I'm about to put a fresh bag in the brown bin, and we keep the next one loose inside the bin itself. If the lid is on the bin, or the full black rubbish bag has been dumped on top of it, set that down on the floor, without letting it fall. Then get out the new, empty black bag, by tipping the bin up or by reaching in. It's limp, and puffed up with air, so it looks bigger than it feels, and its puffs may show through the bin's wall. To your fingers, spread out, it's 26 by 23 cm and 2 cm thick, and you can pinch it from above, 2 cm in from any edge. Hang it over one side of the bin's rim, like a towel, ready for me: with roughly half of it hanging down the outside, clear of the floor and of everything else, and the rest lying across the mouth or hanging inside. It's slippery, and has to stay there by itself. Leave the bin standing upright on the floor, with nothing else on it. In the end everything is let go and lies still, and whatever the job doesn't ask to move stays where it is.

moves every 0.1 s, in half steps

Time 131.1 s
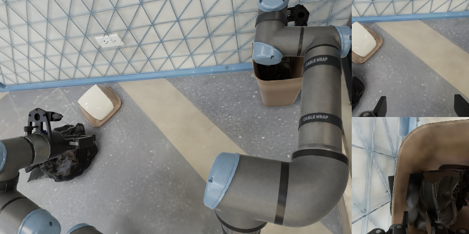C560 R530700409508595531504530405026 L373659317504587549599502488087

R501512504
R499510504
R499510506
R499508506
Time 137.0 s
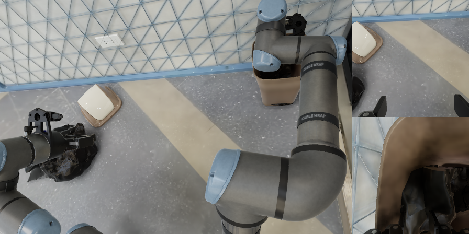C560 R530710410508595531504530405033 L373659317504587549599502488087

R500494500
R500494500
R500494500
hold
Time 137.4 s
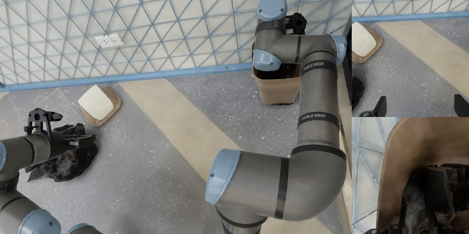C560 R530709410508595530504530405033 L373659317504587549599502488087

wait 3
R500504500
R500506500
R500508500
R500508498
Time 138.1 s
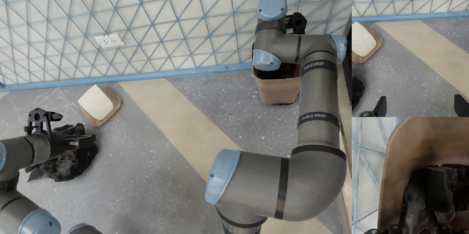C560 R530709410508595531504530405033 L373659317504587549599502488087

R500510498
R500512498
R500512498
R500510498
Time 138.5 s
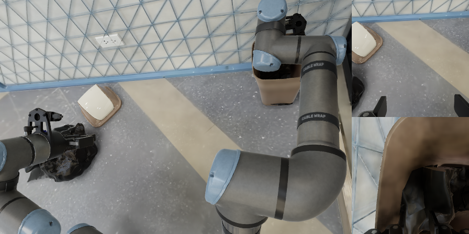C560 R530710410508595531504530405033 L373659317504587549599502488087

R500510498
R500510498
R500510498
R500510500
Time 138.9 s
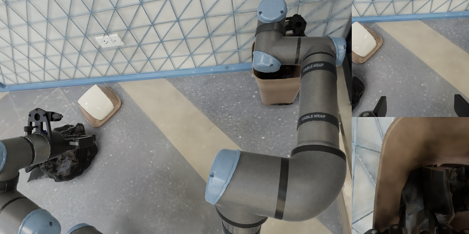C560 R529711410508595531504530405033 L373659317504587549599502488087

R500508500
R500506500
R500506500
R500506500
R500506500
R500506500
R500506500
R500504500
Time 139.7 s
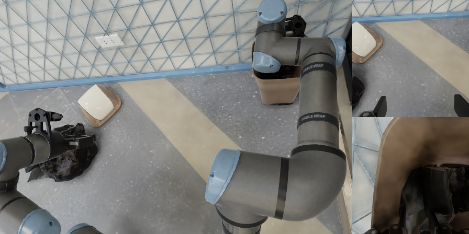C560 R529711410508595531504530405033 L373659317504587549599502488087

hold
hold
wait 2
R500500498510498503500
R502502498521498503500
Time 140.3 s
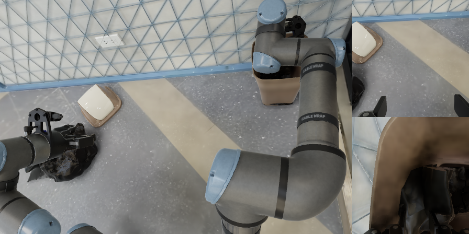C560 R529712410508595531504531405033 L373659317504587549599502488087

R502500498523498503500
R502496500529496504500
R502496500533496505500
R502496500527496504500
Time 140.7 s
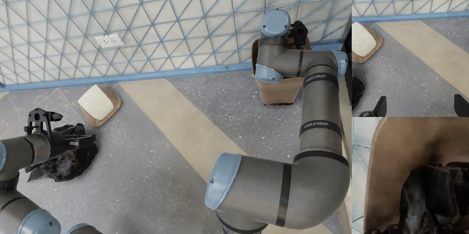C560 R529713410506591541504541409033 L373659317504587549599502488087

R502496498531496506500
R502496498533494505500
R502494498527496504500
R502494498521496503500
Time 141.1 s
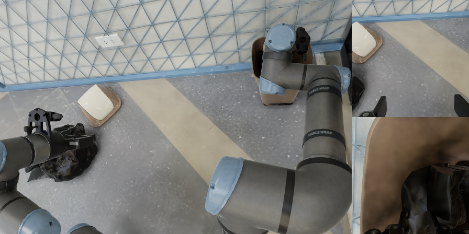C560 R529714410503585552504552415033 L373659317504587549599502488087

R502494498512498502500
R502492500508498501500
R502492500
R502492500
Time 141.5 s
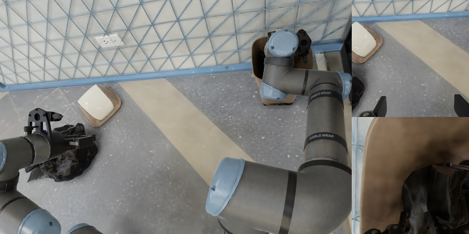C560 R530713410502583556505555417033 L373659317504587549599502488087

R500494500
R500496500
hold
hold
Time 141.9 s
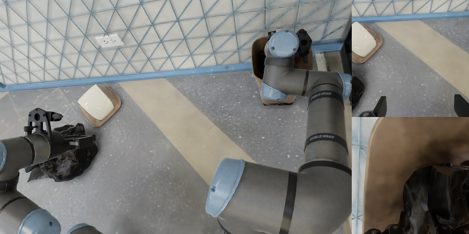C560 R530713410502583556505556418033 L373659317504587549599502488087

hold
hold
hold
hold
hold
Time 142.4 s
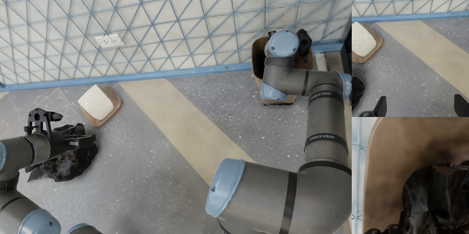C560 R530713410502583556505556417033 L373659317504587549599502488087

hold
hold
hold
hold
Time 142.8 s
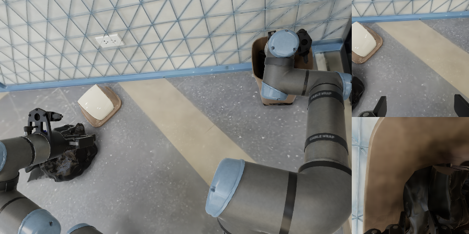C560 R530713410502583556505556417033 L373659317504587549599502488087

hold
hold
hold
hold
hold
